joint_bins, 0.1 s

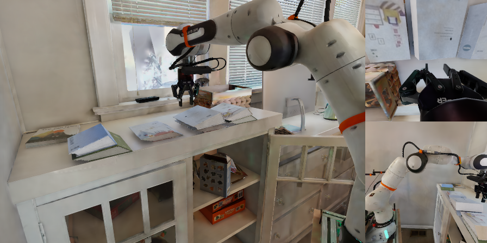R joints -13 34 -13 -63 7 98 2, 679 -269 85, 2 -1 -100, 47 89 0, 54. Camera 127 547 277, 55 -79 -27, -82 -57 -3

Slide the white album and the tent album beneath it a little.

128 130 128 124 128 134 128 161
